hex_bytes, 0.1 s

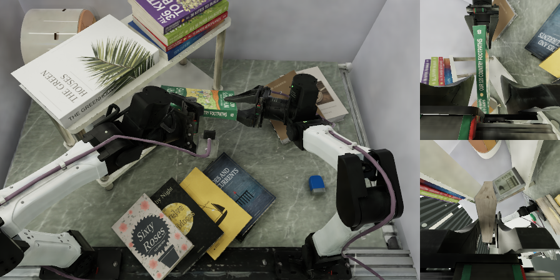R 76 697 524, -96 11 26, -6 84 -55, 28. L -17 671 475, 70 45 56, -8 82 -56, 64. Camera 957, 3 86 52, 100 -4 0

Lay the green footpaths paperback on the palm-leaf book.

800800800800800800CC97EE8018197FD7F37F9420
